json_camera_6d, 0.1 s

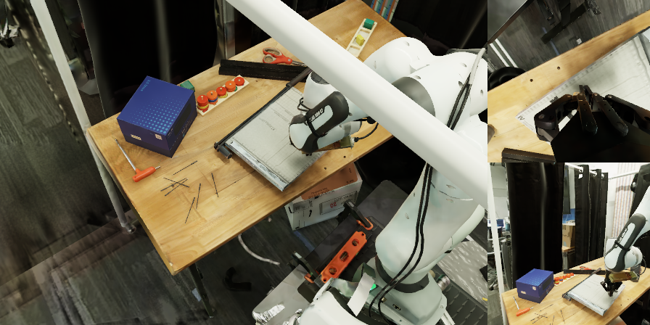R 198 -33 1411, 1 54 84, -99 13 -7, 2. Camera 1234, -1 -54 -84
{"arm": {"position": [0.198, -0.033, 1.411], "rotation": [0.148, 0.833, -0.532, -0.989, 0.130, -0.071], "gripper": 0.002}}

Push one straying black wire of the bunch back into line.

{"arm": {"position": [0.198, -0.033, 1.410], "rotation": [0.143, 0.834, -0.533, -0.990, 0.127, -0.066], "gripper": 0.000}}
